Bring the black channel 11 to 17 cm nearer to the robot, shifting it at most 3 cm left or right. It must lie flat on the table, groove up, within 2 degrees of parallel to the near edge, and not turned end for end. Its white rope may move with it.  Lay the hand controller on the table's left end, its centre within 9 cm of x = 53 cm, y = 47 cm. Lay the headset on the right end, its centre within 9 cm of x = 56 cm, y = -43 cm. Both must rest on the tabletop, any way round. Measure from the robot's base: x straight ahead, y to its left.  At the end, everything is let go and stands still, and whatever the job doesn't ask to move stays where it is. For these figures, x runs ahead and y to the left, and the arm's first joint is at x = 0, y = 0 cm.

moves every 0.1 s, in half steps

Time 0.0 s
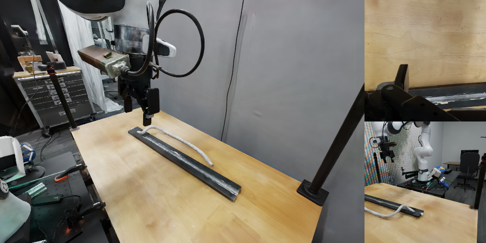C528 R466549345485599501428488568089e374440299

R507514517502484499500
R514528536501470497500
R521544552503456497500
R525552563503448497500
R530556566503444497500
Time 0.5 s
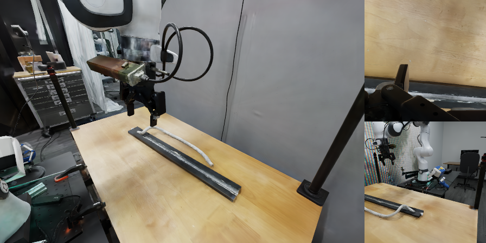C528 R468554352487599499415489551089e379440302

R533554569503444497500
R535552571505444496500
R535550571505442496500
R535550571506442498500
R535550571506442498500
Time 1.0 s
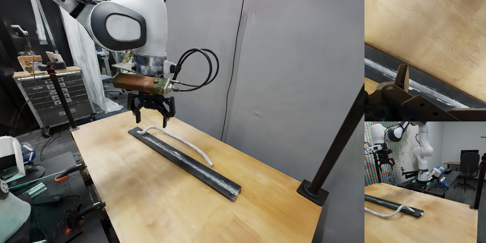C528 R472564363491600497402491517089e388441312

R536550572506444498500
R536552572505444496500
R537552574505444496500
R535552575505442496500
R535552575506442498500
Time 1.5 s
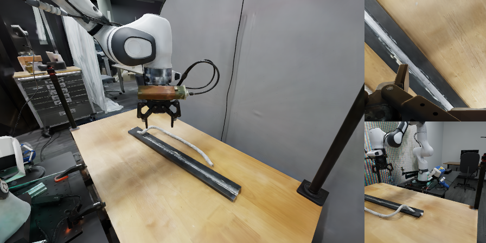C528 R477574375495600497402494480089e397444322

R535554575506444498500
R537554574506444498500
R536554572506444498500
R529538556504460499500
R527536550504464499500
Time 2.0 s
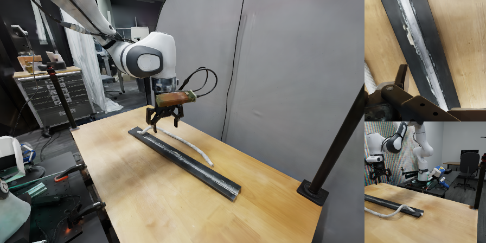C528 R481583386497600497414496450089e404449331

R526530548506466498500
R524528547506466498500
R519522538504474499500
R517520532504478501500
R517518528504480501500
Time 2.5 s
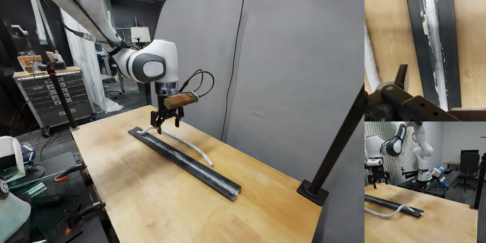C528 R483588392499600498424498436089e408452335

R517516526504482499500
R516516524504484499500
R514516525504484501500
R516514522504484501500
R516514522504486501500
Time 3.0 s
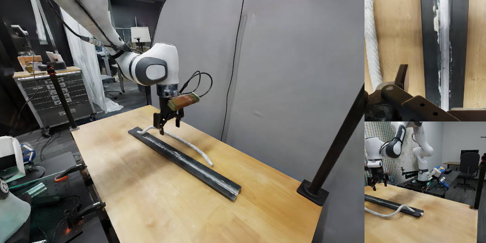C528 R484590395500600498430499428089e410454337

R514510518504490499500
R511508515502492499500
R508504512
R507502510
R509502508
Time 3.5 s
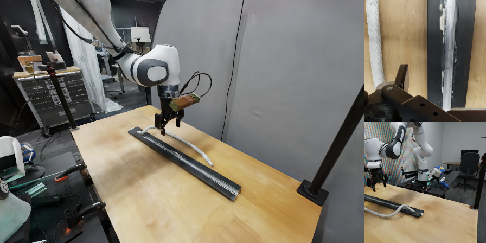C528 R485591397500600499432499427089e411455338

R508502506
R506502504
R505502503
hold
hold
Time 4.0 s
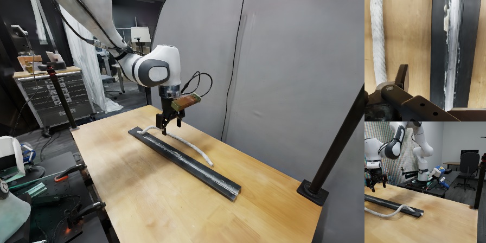C528 R486591397500600499433499425089e412456339

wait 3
R491524499
R484548497
R478574497503502501500
R473592494
R474598492
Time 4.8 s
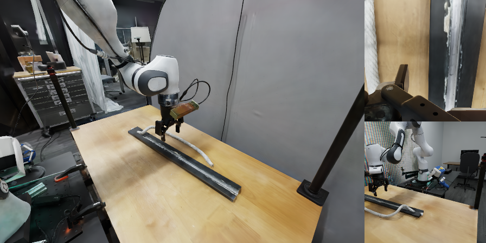C528 R484601397500600500434499425089e415459342

R480592492
R486568494
R491554497
R496542499
R498536501
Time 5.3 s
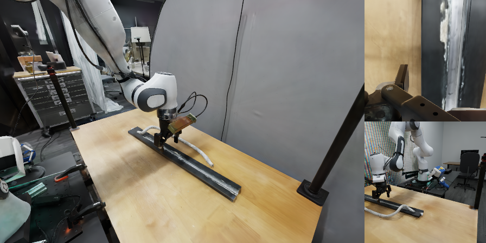C528 R481614396499600500433499425089e419465346

R499532503
R501528502
R501520504
R501518504
R501516504
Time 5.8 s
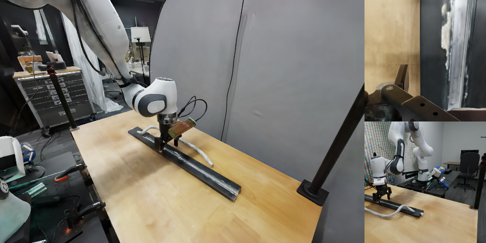C528 R481619396499600500433499426089e421468347

R501518502
R501520502
R501516502
R501510502
R501506502
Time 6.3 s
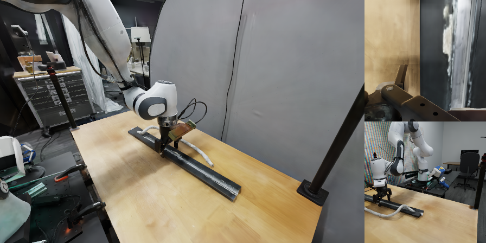C528 R481622396499600500433499426089e423470348

hold
hold
hold
hold
R498500501500500500466
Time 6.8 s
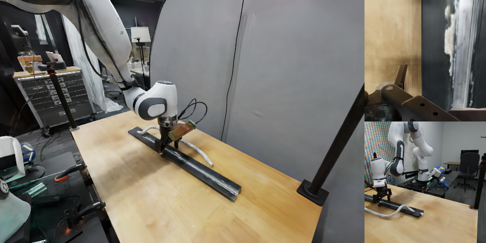C528 R481622396499600500433500426088e423470348

R498500501500500500466
R500500500500500500469
R500500500500500500479
R500500500498500501487
R499500498498500501487
R499500498498500501487
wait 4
R494478496
R491458490
R468456472498504501490
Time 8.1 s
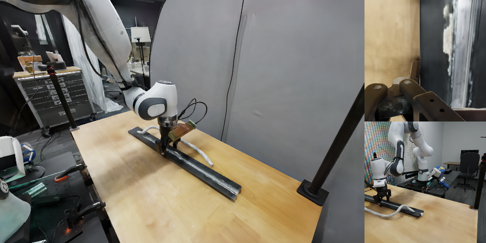C528 R481622396499600500433500426069e422470348

R447454454498508501490
R428456439500512500490
R418458430499514498490
R413460427499516498490
R414460429499516498490
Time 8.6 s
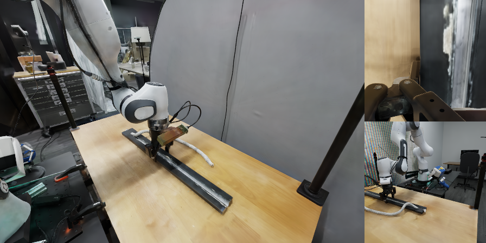C528 R471621387498600500429498429069e419464345

R435460449501512497490
R442462456501510496490
R448466462501510496490
R450468463501510497490
R459470469501508497490
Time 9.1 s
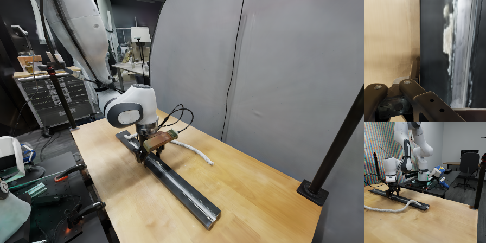C528 R462621379498600500426498432069e416460342

R464470474501506497490
R470470478501506497490
R471470482501506497490
R474470485
R475472487
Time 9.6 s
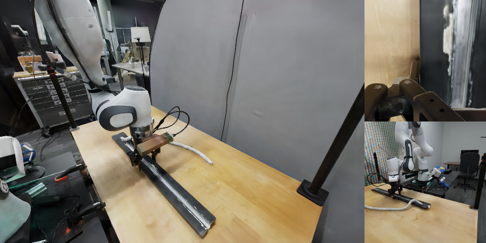C528 R457621375498600499426498433069e415459341

R477472488
R475472489
R478472490
R484470495
R487470498
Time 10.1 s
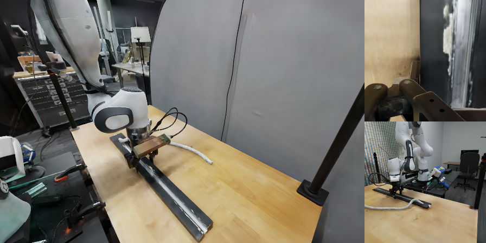C528 R455622373498600499426498433069e414459341

R489470499
R490470501
R490470501
R492470501
R494476502
